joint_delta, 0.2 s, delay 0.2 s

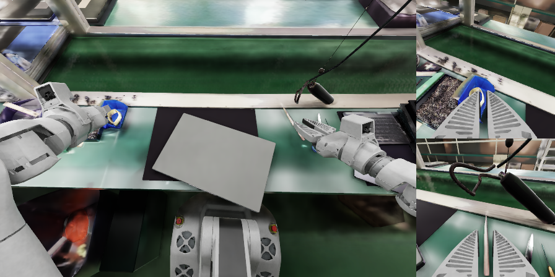R joints -66 -21 -3 -90 7 -47 28, 491 -228 44, 79 33 -52, 39 -92 0, 29. L joints 54 9 -20 -96 -26 78 25, 466 460 106, 72 24 -66, 42 -90 13, 13. Base. Camera 144 77 554, 46 5 -89, 7 -100 -1

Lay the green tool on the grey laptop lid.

R500500500500500500500501 L641649465422427474361514 B500500500
